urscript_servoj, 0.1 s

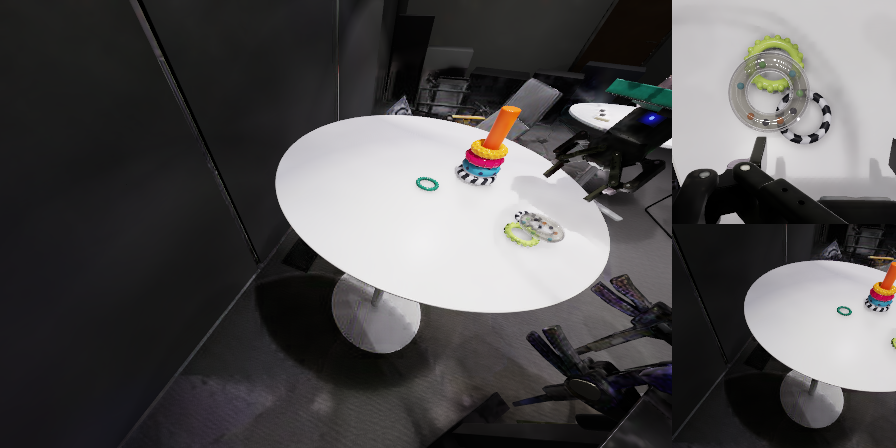R joints -12 22 -13 -129 48 131 38, 475 -122 85, 8 50 -86, 98 -19 -1, 88. Camera 348 501 364, 62 -30 -73, -43 -90 1
servoj([-0.2091, 0.3913, -0.2278, -2.2546, 0.8399, 2.2888, 0.6607])
rq_move(0)

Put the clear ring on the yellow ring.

servoj([-0.1936, 0.3357, -0.2154, -2.3785, 0.8924, 2.3632, 0.6055])
